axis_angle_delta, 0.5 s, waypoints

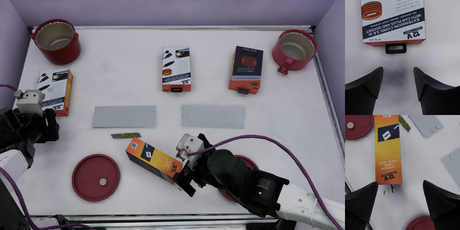R 184 -20 121, 49 70 -52, 84 -55 4, 81. L 338 408 45, 77 0 -64, -2 -100 -1, 58. Camera -2 28 854, 42 -3 -91, -3 -100 2

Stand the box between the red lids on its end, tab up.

right position: -0.4 1.0 1.0; rotation: 0.79 0.27 0.54 4.3; gripper: 8.1
left position: -0.3 -0.1 0.4; rotation: -0.37 0.93 -0.05 0.1; gripper: 5.8
